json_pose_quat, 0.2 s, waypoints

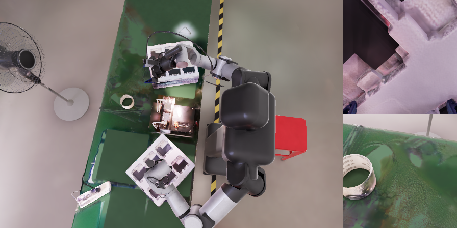R 537 -323 208, 79 21 -58, 25 -97 0, 103. L 370 231 102, 1 0 -100, 98 22 1, 80. Camera 306 220 1379, 3 -26 -97, -99 -13 0
{"right": {"position": [0.537, -0.323, 0.208], "rotation": [0.060, -0.880, -0.113, -0.457], "gripper": 0.103}, "left": {"position": [0.370, 0.231, 0.102], "rotation": [0.005, 0.626, 0.780, 0.002], "gripper": 0.080}}

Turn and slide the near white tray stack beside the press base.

{"left": {"position": [0.362, 0.229, 0.100], "rotation": [0.001, 0.591, 0.807, -0.001], "gripper": 0.072}}
